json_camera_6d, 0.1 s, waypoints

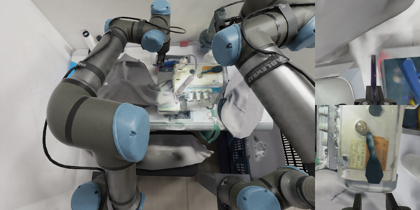R 279 -179 629, 6 32 95, -8 -94 32, 34. L 23 -218 865, 2 45 89, 21 -87 43, 7. Camera 1041, -6 -32 -95
{"right": {"position": [0.279, -0.179, 0.629], "rotation": [-0.995, 0.095, 0.036, -0.078, -0.943, 0.322], "gripper": 0.034}, "left": {"position": [0.023, -0.218, 0.865], "rotation": [-0.977, -0.180, 0.116, 0.213, -0.875, 0.435], "gripper": 0.007}}

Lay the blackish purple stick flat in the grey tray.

{"right": {"position": [0.279, -0.179, 0.629], "rotation": [-0.995, 0.094, 0.036, -0.077, -0.944, 0.322], "gripper": 0.034}, "left": {"position": [0.075, -0.228, 0.896], "rotation": [-0.973, -0.196, 0.124, 0.231, -0.872, 0.431], "gripper": 0.000}}
